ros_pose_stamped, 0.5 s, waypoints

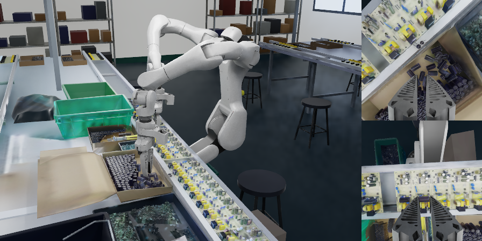R 399 -56 79, 3 2 -100, 3 100 2, 34. L 551 329 54, 0 0 -100, 66 76 0, 27. Camera 906 1753 826, -32 -88 -34, -94 34 0
right_pose: {position: {x: 0.3986, y: -0.0559, z: 0.0792}, orientation: {x: 0.015, y: 1.000, z: 0.008, w: 0.016}}
right_gripper: {position: 0.0338}
left_pose: {position: {x: 0.5506, y: 0.3285, z: 0.0544}, orientation: {x: 0.350, y: 0.937, z: -0.001, w: 0.001}}
left_gripper: {position: 0.0266}

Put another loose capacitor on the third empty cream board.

right_pose: {position: {x: 0.3988, y: -0.0559, z: 0.0792}, orientation: {x: 0.015, y: 1.000, z: 0.008, w: 0.016}}
right_gripper: {position: 0.0303}
left_pose: {position: {x: 0.5517, y: 0.3296, z: 0.0267}, orientation: {x: 0.361, y: 0.932, z: -0.001, w: 0.000}}
left_gripper: {position: 0.0275}
